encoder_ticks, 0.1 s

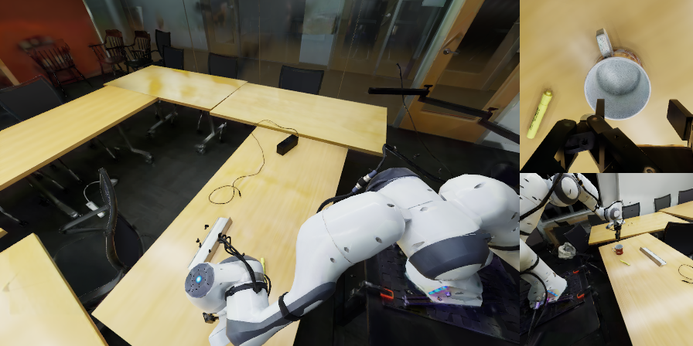R joints 27 55 -3 -77 0 127 67, 646 291 161, -7 -8 -99, 69 72 -11, 65. Camera 494 433 978, 21 -68 -70, -96 -28 -1
2354,2677,2019,1167,2045,3488,2814,65

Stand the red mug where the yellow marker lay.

2354,2714,2024,1232,2037,3462,2791,65
